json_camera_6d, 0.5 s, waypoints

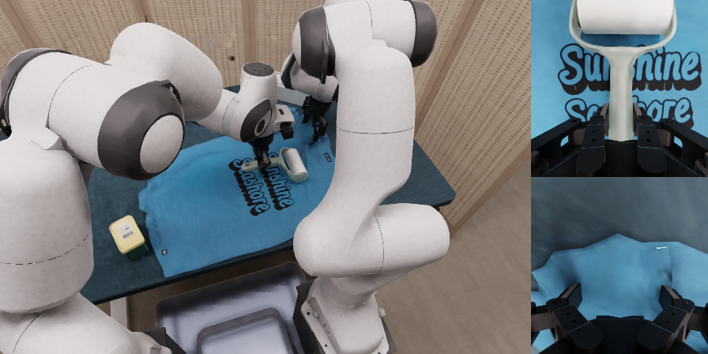R 152 -161 1181, -17 63 75, 29 76 -58, 85. L -15 -41 1005, 0 60 80, 29 77 -57, 24. Camera 861, 0 -60 -80
{"right": {"position": [0.152, -0.161, 1.181], "rotation": [0.943, -0.120, 0.310, 0.287, 0.764, -0.578], "gripper": 0.085}, "left": {"position": [-0.015, -0.041, 1.005], "rotation": [0.957, -0.232, 0.175, 0.290, 0.767, -0.572], "gripper": 0.024}}

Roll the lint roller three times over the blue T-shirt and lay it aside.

{"right": {"position": [0.152, -0.154, 1.192], "rotation": [0.942, -0.125, 0.311, 0.291, 0.764, -0.576], "gripper": 0.085}, "left": {"position": [-0.095, -0.021, 0.934], "rotation": [0.948, -0.196, 0.249, 0.307, 0.760, -0.573], "gripper": 0.000}}
